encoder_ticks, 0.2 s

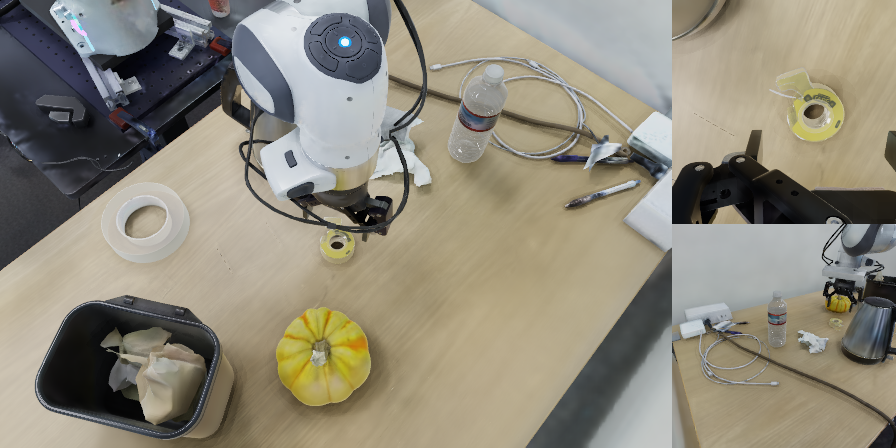R joints -2 28 -4 -114 3 142 64, 605 -62 79, -1 0 -100, 95 31 -1, 88. Camera 825 -312 743, -30 34 -89, 75 66 0
2031,2366,2001,750,2078,3666,2776,88

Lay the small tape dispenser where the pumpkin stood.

2005,2381,2027,753,2059,3682,2565,88
